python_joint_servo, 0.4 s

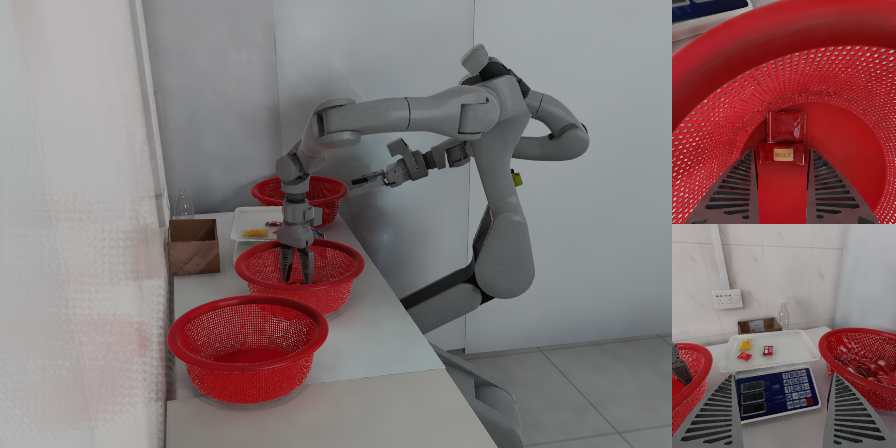R joints -144 4 8 -166 4 -24 8, 350 -246 222, 92 3 -38, 3 -100 -1, 119. L joints -23 26 119 -99 -22 38 -54, 468 65 38, 0 1 -100, -88 48 0, 70. Camera 100 1841 868, 14 -93 -34, -99 -14 0
right.servo_j([-2.521, 0.069, 0.138, -2.893, 0.074, -0.410, 0.136])
right.gripper.move(0.119)
left.servo_j([-0.399, 0.447, 2.080, -1.725, -0.391, 0.663, -0.936])
left.gripper.move(0.070)

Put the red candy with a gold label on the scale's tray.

left.servo_j([-0.380, 0.436, 2.086, -1.699, -0.380, 0.643, -0.930])
left.gripper.move(0.071)
